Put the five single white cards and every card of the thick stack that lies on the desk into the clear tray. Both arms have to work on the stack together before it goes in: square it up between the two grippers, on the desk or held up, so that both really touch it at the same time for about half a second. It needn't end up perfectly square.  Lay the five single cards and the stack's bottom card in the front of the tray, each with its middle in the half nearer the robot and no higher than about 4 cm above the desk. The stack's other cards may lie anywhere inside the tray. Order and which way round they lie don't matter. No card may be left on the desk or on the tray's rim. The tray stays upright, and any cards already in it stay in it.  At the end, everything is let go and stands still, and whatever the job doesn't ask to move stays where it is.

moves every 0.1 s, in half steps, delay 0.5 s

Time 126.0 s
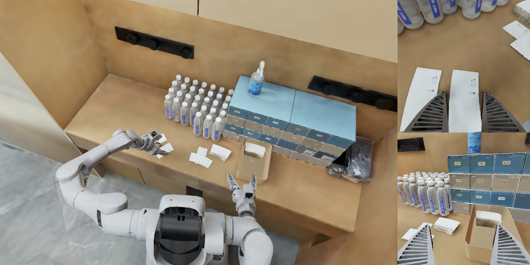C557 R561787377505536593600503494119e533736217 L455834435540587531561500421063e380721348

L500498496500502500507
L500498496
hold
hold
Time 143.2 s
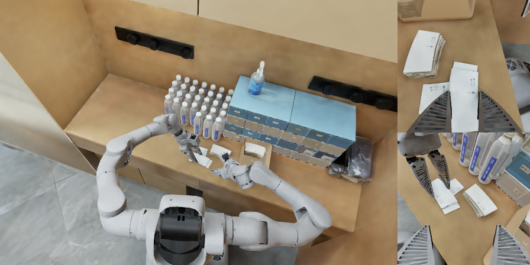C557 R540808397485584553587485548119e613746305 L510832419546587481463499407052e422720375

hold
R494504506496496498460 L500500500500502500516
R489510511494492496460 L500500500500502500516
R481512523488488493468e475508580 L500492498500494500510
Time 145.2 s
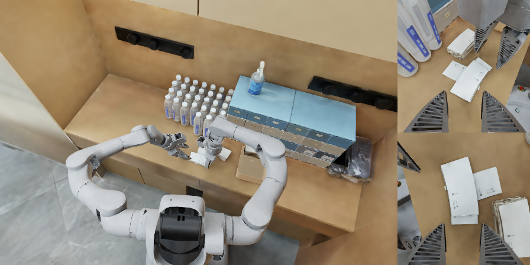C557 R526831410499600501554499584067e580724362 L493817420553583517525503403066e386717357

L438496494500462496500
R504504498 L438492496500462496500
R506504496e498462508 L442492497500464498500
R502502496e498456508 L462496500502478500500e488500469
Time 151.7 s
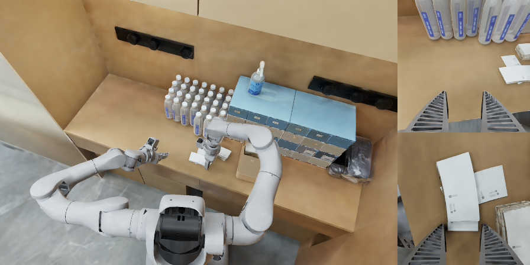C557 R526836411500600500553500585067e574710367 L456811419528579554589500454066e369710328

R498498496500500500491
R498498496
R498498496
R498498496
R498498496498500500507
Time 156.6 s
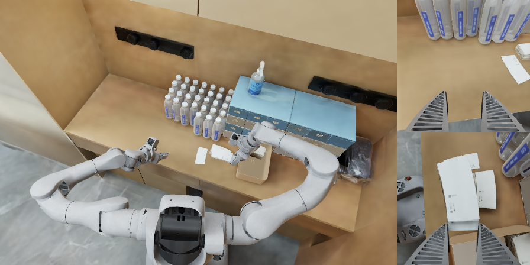C557 R559808405480598509544501590055e614697332 L456811419528579554589500454066e369710328

R568492498502494502500e512522459
R568494498e510524461
R566498494502496502500
R568498494
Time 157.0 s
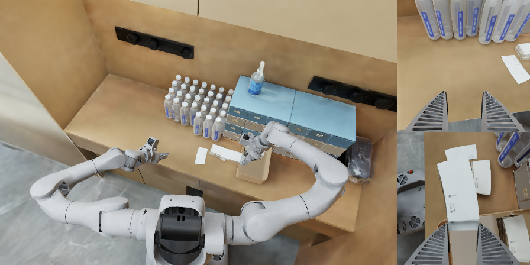C557 R572804403480598508540501592055e617697323 L456811419528579554589500454066e369710328

R566502496502496500500
R566510494502496500500
R552532495500494500500e502496496
R538552496500494502500e500492508
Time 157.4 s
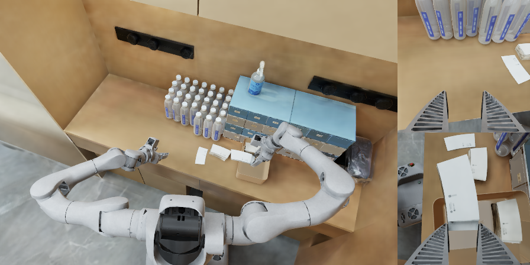C557 R585803401479598507536501593055e620700316 L456811419528579554589500454066e369710328

R518558505
R506568502500496500500
R498574494
R498566496
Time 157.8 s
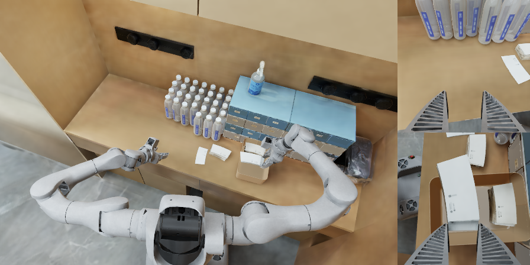C557 R598806399479598507533501594055e620703311 L456811419528579554589500454066e369710328

R498546496
R498538498498500496500
R496534502498500492500
R496532500498500492500
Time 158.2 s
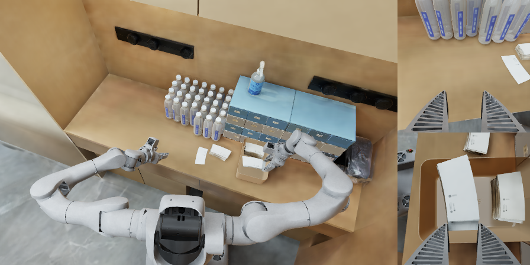C557 R602817400479597507530500595055e620703314 L456811419528579554589500454066e369710328

R496522500
R496518500498500492500
R498516504497502488500
R494514502497500490500
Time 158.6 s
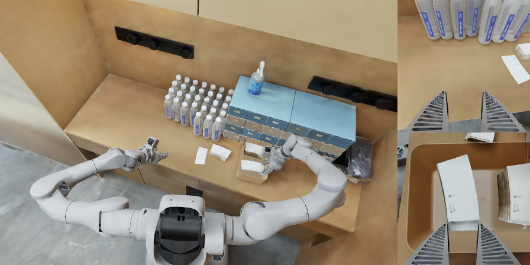C557 R602827399481598506530500595055e619705318 L456811419528579554589500454066e369710328

R496512500498500492500
R496512500498500494500
R496512502498500492500
R496512502498500492500
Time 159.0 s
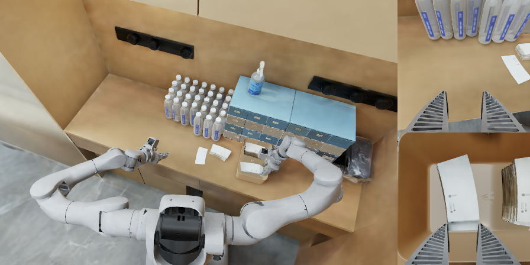C557 R602831399486599504530500596055e618704321 L456811419528579554589500454066e369710328

R494508502
R496504500
hold
hold
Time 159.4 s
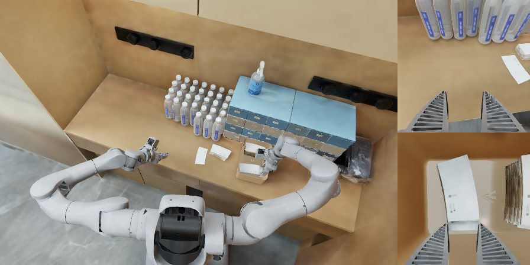C557 R602834399492600503529500596055e617703325 L456811419528579554589500454066e369710328

hold
hold
hold
hold
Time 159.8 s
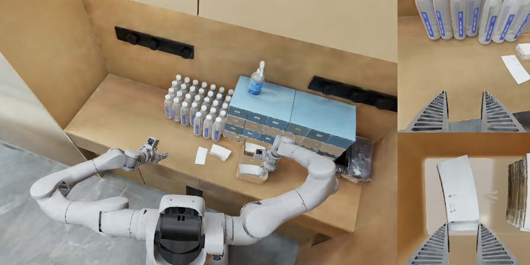C557 R602835399495600502529500596055e616703327 L456811419528579554589500454066e369710328

hold
hold
R500500500500502500514
R500500500500500500513
R500500500500500500510
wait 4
R500488500
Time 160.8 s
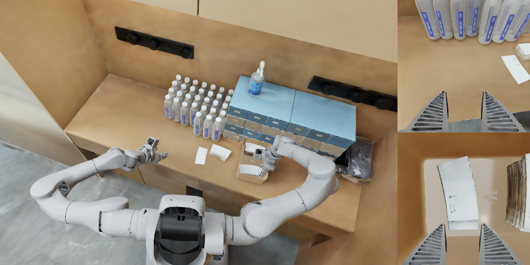C557 R602835399495600502530500595066e616703327 L456811419528579554589500454066e369710328

R500478500
R504456502
R506444500
R504430504
R504426504
R504422508502504500500
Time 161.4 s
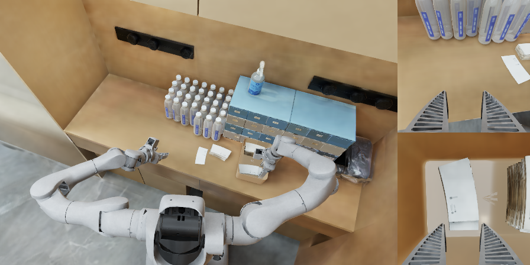C557 R601834399494600502530500595067e616703327 L456811419528579554589500454066e369710328

R502422508504508500500
R489428511510518501500e510500463
R473434514512526505500e510508459
R453452519512528507500
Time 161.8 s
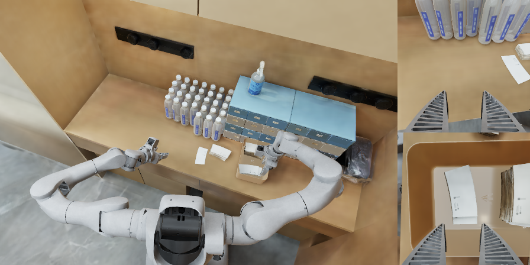C557 R601823398494600501529501596067e618699323 L456811419528579554589500454066e369710328

R441470521514528507500
R435488518512528507500
R435498514510528507500
R436508510508526506500
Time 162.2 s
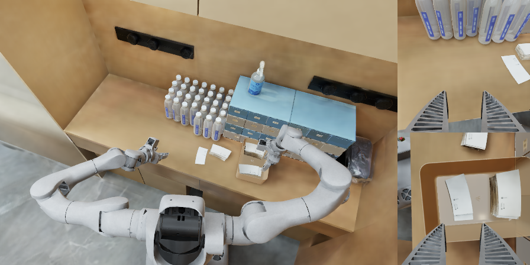C557 R599809400493600505537498593067e619697318 L456811419528579554589500454066e369710328

R436512506508526506500
R436512506508526506500
R436512506508526508500
R436514508508526506500
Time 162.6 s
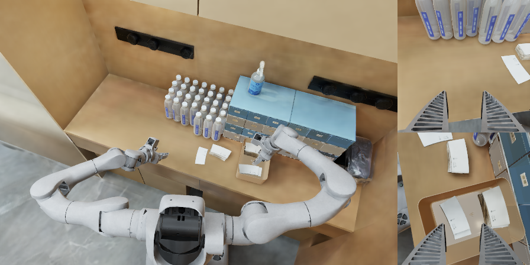C557 R587803405490598518555491583067e619699316 L456811419528579554589500454066e369710328

R433514512508526508500e492496527
R431518516510524507500
R433520520512526505500
R433528514510526507500
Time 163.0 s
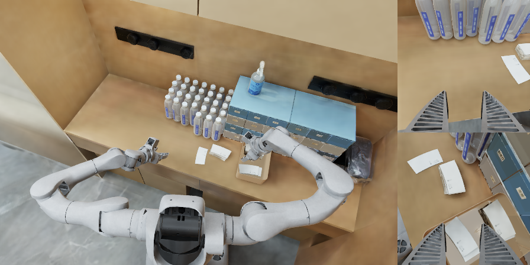C557 R573803409489595528571488570067e619701320 L456811419528579554589500454066e369710328

R433532514510524507500
R433534514510526507500
R431534512510526507500
R431536512511526509500
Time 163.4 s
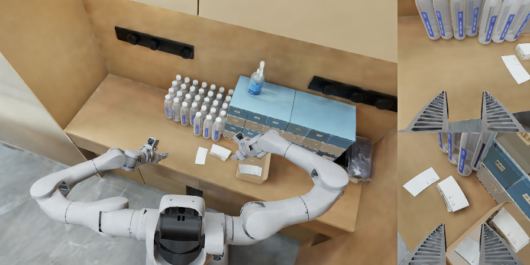C557 R560805413491592537583487554067e617701324 L456811419528579554589500454066e369710328

R430538510511526509500
R432540508510526507500
R430542506508524508500
R430542506508524508500
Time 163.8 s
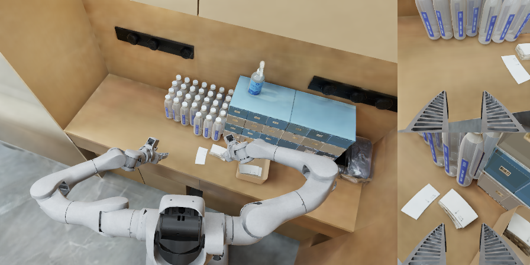C557 R548810417495588546592487536067e614704331 L456811419528579554589500454066e369710328

R434542508508526508500
R433534516512526507500
R435516528514522505500e373470591
R453508521510514503500
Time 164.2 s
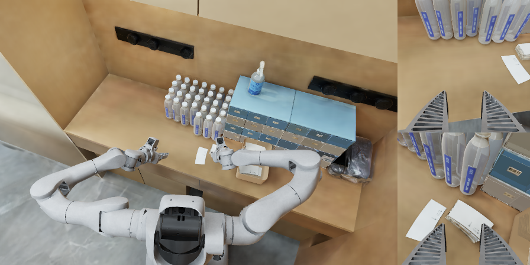C557 R536816422500583555598489517067e607710343 L456811419528579554589500454066e369710328

R463510516508510504500
R474522507506514502500e433510528
R476522505506512502500e431510526
R478518505506508502500
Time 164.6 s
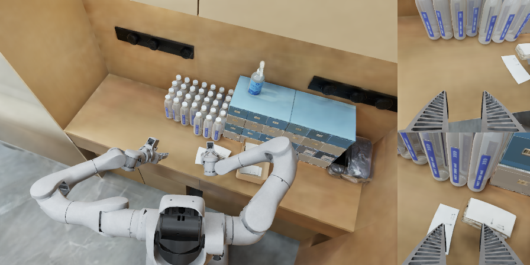C557 R524824423506580559600495497067e591711358 L456811419528579554589500454066e369710328

R484514505504508502500
R494516500502508502500
R496512502e465494510
R502514500502504500500e463488510
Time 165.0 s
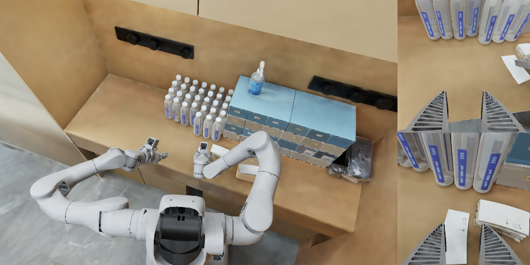C557 R517827426510577563599498487067e576711366 L456811419528579554589500454066e369710328

R500504508504504500500
R498506506504504500500
R502512502502506500500e468498506
R504510500e466488508
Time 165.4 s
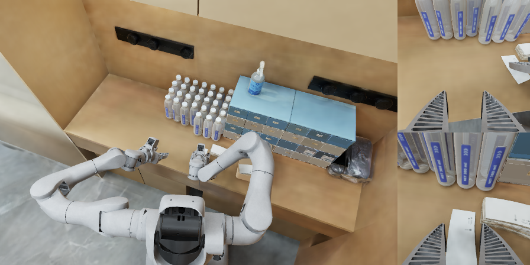C557 R514830426512576564598500482067e569714368 L456811419528579554589500454066e369710328

R500498506
R502494508
R506496506
R506498506
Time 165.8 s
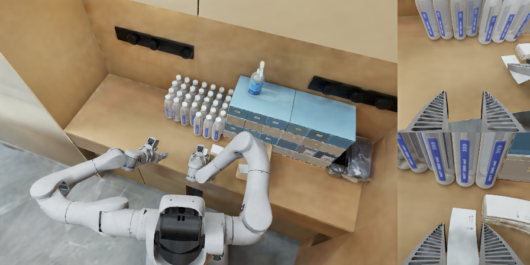C557 R514832426513575565598500479067e564713370 L456811419528579554589500454066e369710328

R506498504
R504500502
R500500502
hold
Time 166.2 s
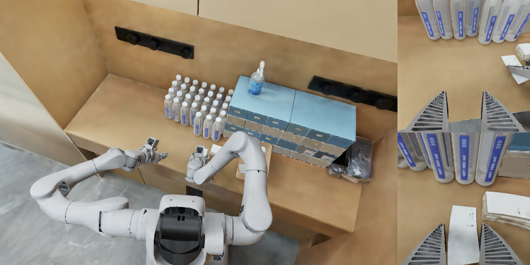C557 R513833426514575565598501479067e560712370 L456811419528579554589500454066e369710328

hold
hold
hold
R498504498
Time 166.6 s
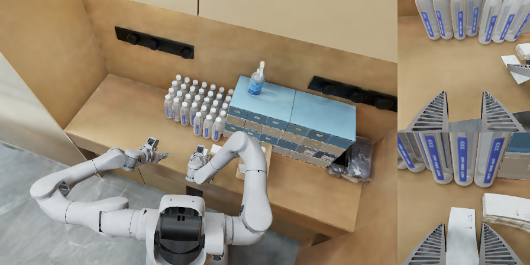C557 R514832427514575565598500478067e560712370 L456811419528579554589500454066e369710328

R496508498
R494512496
R496512496e472494504
R498508496e474490503
R496496504
R498498504
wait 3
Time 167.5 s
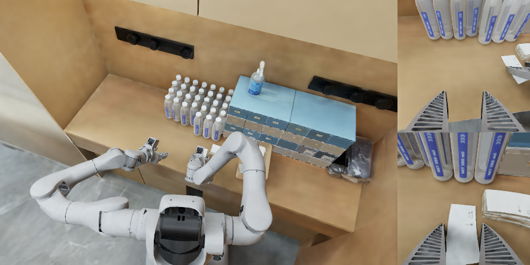C557 R513835426514575564598500478067e558712371 L456811419528579554589500454066e369710328

hold
hold
R500502500
hold
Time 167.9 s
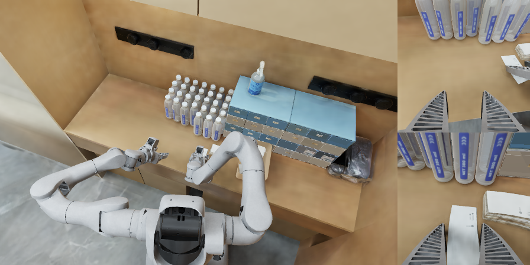C557 R513834427514575565598500478067e557711371 L456811419528579554589500454066e369711328

hold
hold
hold
R502502498
R502502498
R500502500
hold
hold
hold
hold
R500502498
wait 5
R500502500500500500482
R500500500500500500482
R500500500
R500500500500500500507
R500498498500500500507
R500496498500500500506
